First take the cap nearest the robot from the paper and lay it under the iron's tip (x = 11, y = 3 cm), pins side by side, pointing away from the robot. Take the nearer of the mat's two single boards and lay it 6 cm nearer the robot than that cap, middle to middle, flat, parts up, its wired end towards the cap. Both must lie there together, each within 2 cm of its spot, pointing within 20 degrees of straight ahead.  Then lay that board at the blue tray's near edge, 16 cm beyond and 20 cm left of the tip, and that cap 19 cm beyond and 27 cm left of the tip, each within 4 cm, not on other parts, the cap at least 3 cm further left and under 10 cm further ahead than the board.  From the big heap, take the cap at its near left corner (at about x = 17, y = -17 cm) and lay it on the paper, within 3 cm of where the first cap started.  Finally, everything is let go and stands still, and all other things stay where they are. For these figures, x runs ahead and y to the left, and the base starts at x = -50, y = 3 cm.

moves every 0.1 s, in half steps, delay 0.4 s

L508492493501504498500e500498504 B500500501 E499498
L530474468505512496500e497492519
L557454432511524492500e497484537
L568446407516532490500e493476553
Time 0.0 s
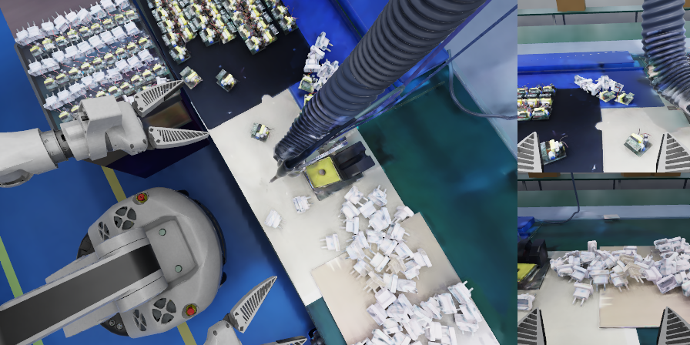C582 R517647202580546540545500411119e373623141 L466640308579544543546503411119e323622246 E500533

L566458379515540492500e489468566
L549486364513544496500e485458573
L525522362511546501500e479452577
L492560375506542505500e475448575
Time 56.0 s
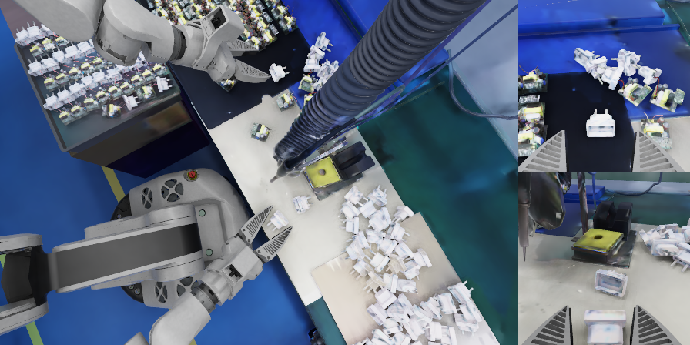C582 R514674247562551560569501428063e389628153 L502657344561575527540501408067e390532319 E500533

hold
R488490489
R478480479
R466474466
R460472460
R458470460
R459468462
R466470470
R471474475
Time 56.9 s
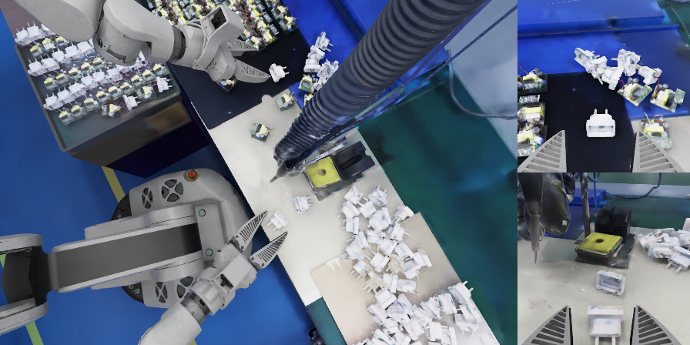C582 R509668241562551560570500428063e386629148 L502657344561575527540501408067e390532319 E500533

R483488484
R493500492
R499504496
hold
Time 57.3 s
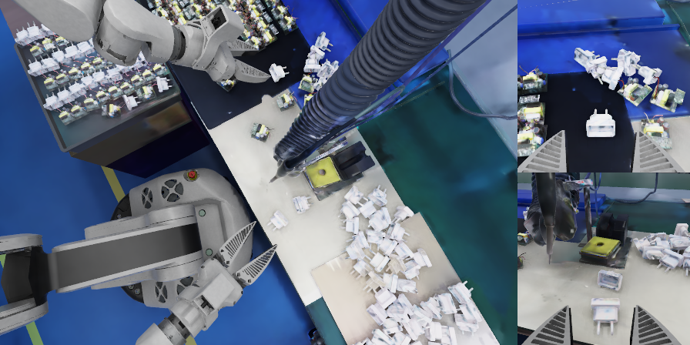C582 R502660235562551560570500428063e382629143 L502657344561575527540501408067e390532319 E500533

hold
hold
hold
hold
hold
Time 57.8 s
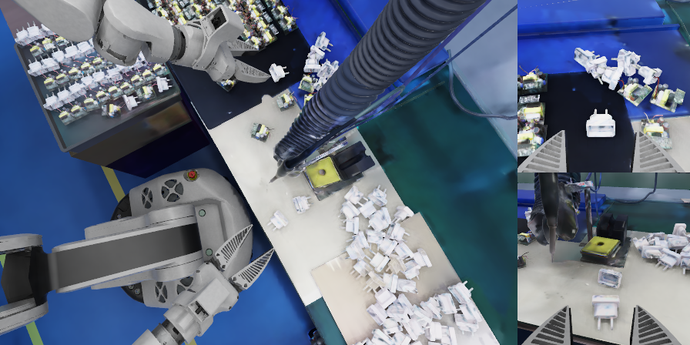C582 R502660235561551560570501428063e381630142 L502657344561575527540501408067e390532319 E500533

hold
hold
hold
hold
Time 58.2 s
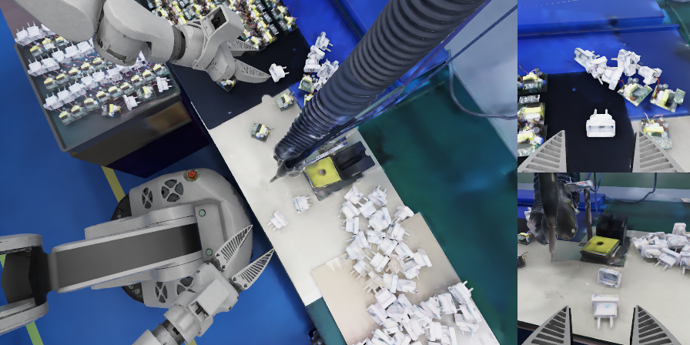C582 R502661234562551560569501428063e381630142 L502657344561575527540501408067e390532319 E500533

hold
hold
hold
hold
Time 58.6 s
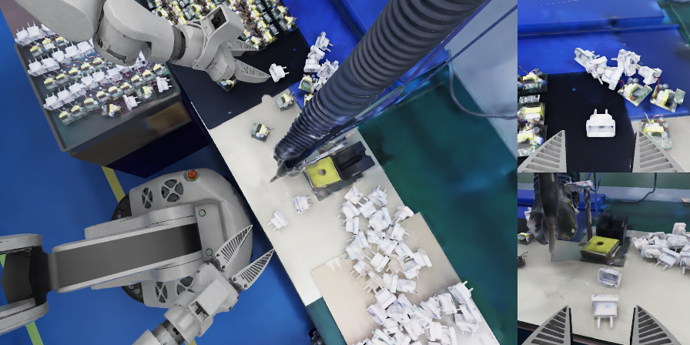C582 R502661234562551560569501428063e381630142 L502657344561575527540501408067e390532319 E500533

hold
hold
hold
hold
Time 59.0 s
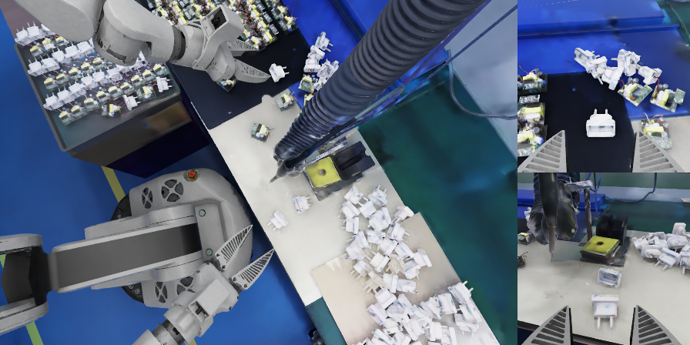C582 R502661234562551560569501428063e381630142 L502657344561575527540501408067e390532319 E500533

done
